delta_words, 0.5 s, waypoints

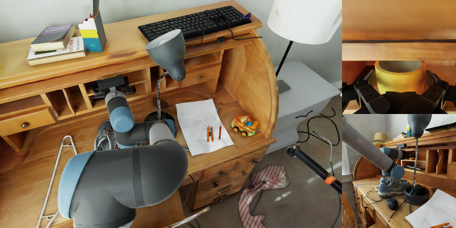R -260 605 710, -37 13 92, 93 1 37, 85. Camera 876, 0 76 65, 100 -1 0

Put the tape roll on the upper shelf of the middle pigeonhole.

R right 17 up 3 near 47 open 1
